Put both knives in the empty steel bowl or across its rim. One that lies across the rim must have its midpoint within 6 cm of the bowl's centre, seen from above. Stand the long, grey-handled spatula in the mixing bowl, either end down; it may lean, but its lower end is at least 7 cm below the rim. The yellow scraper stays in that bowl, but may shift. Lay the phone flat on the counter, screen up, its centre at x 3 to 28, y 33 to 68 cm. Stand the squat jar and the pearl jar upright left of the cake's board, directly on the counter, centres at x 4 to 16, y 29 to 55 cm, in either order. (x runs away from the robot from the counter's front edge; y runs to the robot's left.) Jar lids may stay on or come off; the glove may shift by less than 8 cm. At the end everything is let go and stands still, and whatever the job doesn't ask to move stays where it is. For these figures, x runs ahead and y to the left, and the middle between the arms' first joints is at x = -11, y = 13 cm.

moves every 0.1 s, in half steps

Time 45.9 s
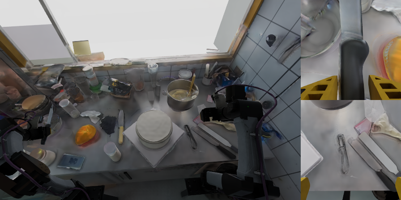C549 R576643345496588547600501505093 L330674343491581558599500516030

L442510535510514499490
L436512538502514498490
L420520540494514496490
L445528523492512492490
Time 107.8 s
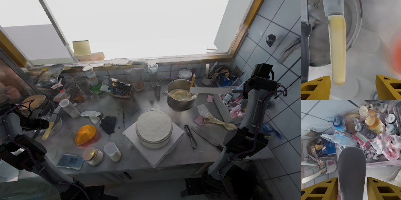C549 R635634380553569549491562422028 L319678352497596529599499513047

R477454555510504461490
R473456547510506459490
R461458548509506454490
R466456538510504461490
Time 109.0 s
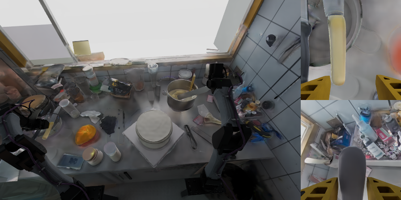C549 R607634397572547552523554419028 L319678352497596529599499513047

R457470522515514479490
R469478518515516485490
R466506526511518491490
R468538526504520494490
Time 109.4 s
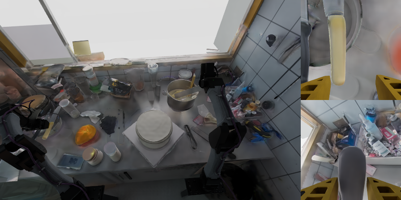C549 R600633400574543551524555420028 L319678352497596529599499513047

R477542521502520494490
R477548517500518494490
R481536515502516494490
R487524511506516492490
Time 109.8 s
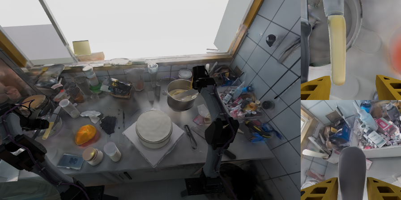C549 R595642402576546547520551417028 L319678352497596529599499513047

R489522513506514492490
R491520512506514492490
R493520512506512492490
R495514510506510492490
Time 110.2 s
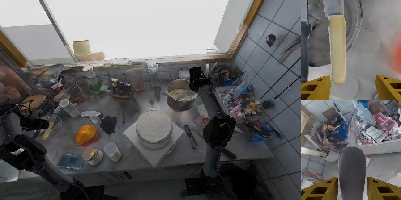C549 R593646403576547545518551416028 L319678352497596529599499513047

R497510510507510490490
R498512508507510490490
R497516510505510490490
R495522510503508490490
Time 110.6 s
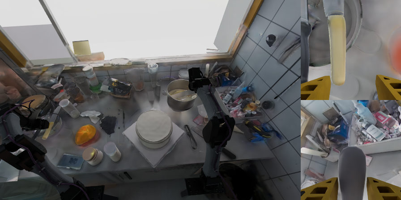C549 R592646403576546545517553417028 L319678352497596529599499513047

R495528512503508490490
R499524510503508490490
R502522508503508490490
R504518508503508490490
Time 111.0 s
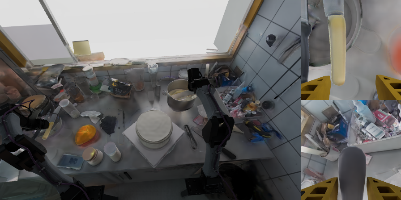C549 R591647403576547545516553417028 L319678352497596529599499513047

R503516510503508490490
R503516510503508490490
R503516510503508490490
R502512508503506490490
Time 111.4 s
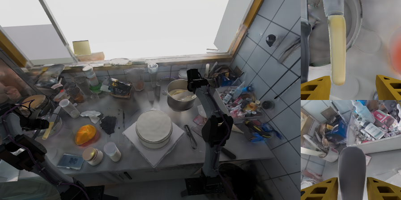C549 R591649404578545543516553416028 L319678352497596529599499513047

R502504506502504492490
R504502502500504494490
R504502502
R504502500
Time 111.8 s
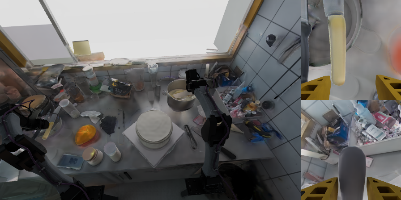C549 R591649405580543543515554417028 L319678352497596529599499513047

R504502498
R504502498
R502502498
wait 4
R500502498498500500525
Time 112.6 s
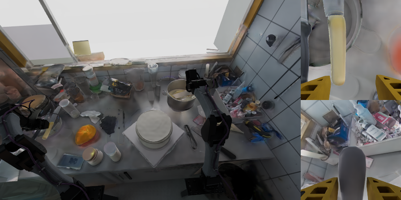C549 R591649405580542543515554417028 L319678352497596529599499513047

R500502498498500500525
R500502498498498500522
hold
R498494498
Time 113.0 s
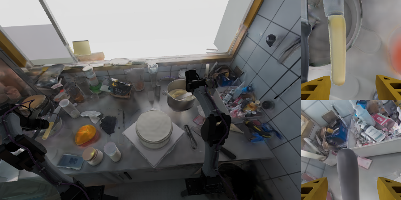C549 R591650405581542542516552416051 L319678352497596529599499513047

R496496498
R481486489
R463478480
R452470471
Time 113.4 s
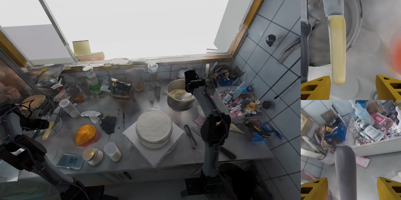C549 R589651404580543541517550415051 L319678352497596529599499513047

R446460469506500504500
R454450469510502503500
R470454470508506502500
R483470475506506500500
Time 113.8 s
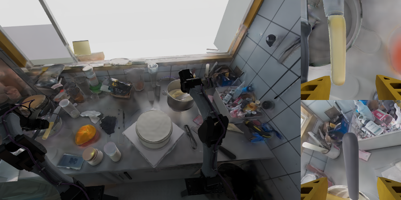C549 R582645401579543544518552417051 L319678352497596529599499513047

R487476479504506500500
R487490483
R483486485
R481486489
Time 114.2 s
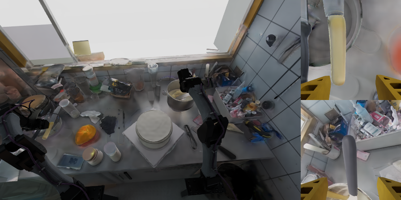C549 R580643399579543543517553417051 L319678352497596529599499513047

R480488491
R482492491
R488498493
R492500496
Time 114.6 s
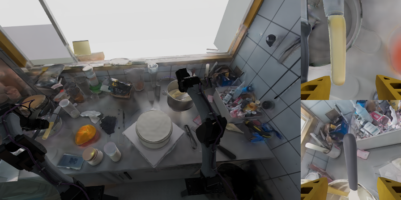C549 R578642398579543543516553417051 L319678352497596529599499513047

R496498498
R496498500
R496496500
R496496500
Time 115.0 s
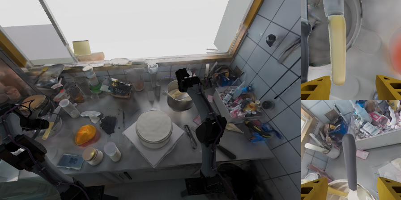C549 R578642397580543542516553417051 L319678352497596529599499513047

R496498500
hold
hold
hold
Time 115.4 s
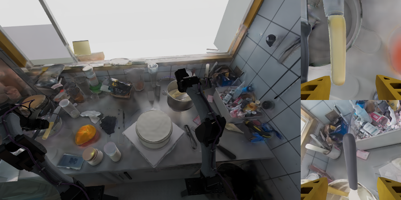C549 R577642397580543542515553417051 L319678352497596529599499514047

hold
hold
hold
hold
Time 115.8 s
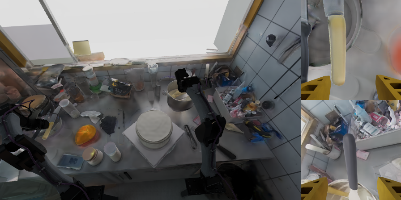C549 R577642397580543542515553417051 L319678352497596529599499514047

hold
hold
hold
hold
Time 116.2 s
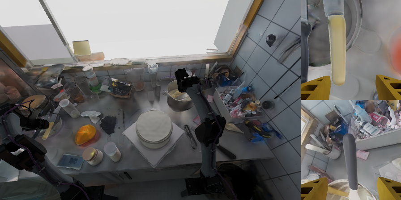C549 R577642397580543542515553417051 L319678352497596529599499514047

hold
hold
hold
hold
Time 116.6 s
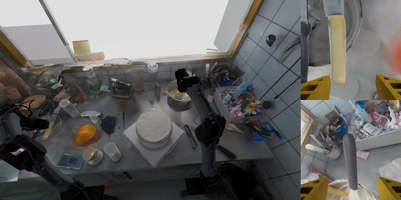C549 R577642397580543542515553417051 L319678352497596529599499514047

done
